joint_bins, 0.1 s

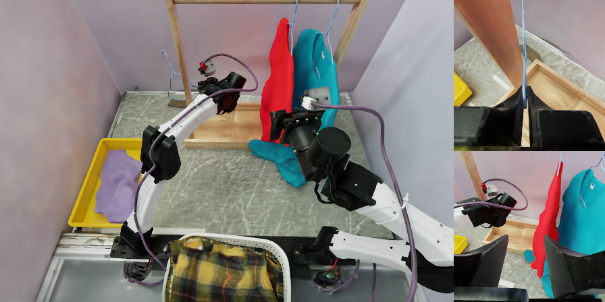R joints 58 52 65 -8 45 -3, 245 -133 425, 97 23 7, 23 -97 0, 60. L joints -35 132 129 -48 -67 -46, 516 122 219, 73 62 -30, 63 -77 -5, 3. Camera -185 -11 884, 56 4 -83, 3 -100 -2

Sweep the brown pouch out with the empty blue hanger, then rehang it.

128 128 128 128 128 128 182 128 129 130 127 128 127 0
